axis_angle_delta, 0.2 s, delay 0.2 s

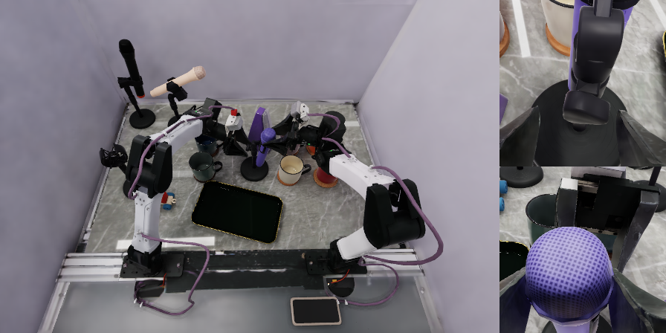R 347 -78 255, 19 98 -1, 98 -19 6, 50. L 387 -10 139, -26 -94 -24, -97 25 4, 51. Camera -124 7 858, 51 -3 -86, -2 -100 2

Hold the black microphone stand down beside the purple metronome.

right position: 0.0 0.0 -0.7; rotation: -0.18 0.98 -0.01 1.9; gripper: 0.8
left position: -0.1 -2.1 -0.1; rotation: -0.08 -0.86 0.51 0.9; gripper: 5.2
